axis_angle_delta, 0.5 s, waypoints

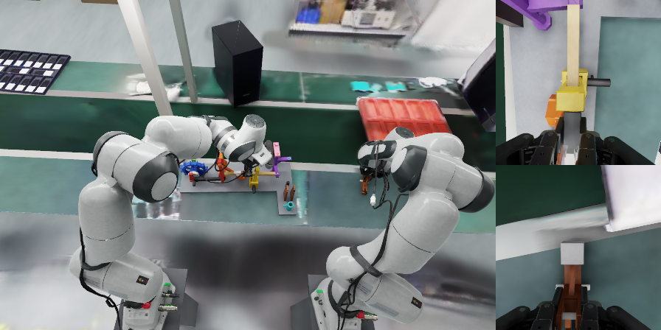R 537 -578 47, 1 0 -100, -20 -98 0, 24. L 485 8 131, 0 5 -100, -100 -7 0, 20. Camera -132 6 1185, 53 0 -85, 4 -100 2

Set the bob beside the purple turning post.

right position: 0.0 0.0 0.0; rotation: 0.54 0.66 0.52 0.4; gripper: 0.0
left position: 0.2 0.6 -0.7; rotation: -1.00 -0.08 -0.01 2.3; gripper: 0.0
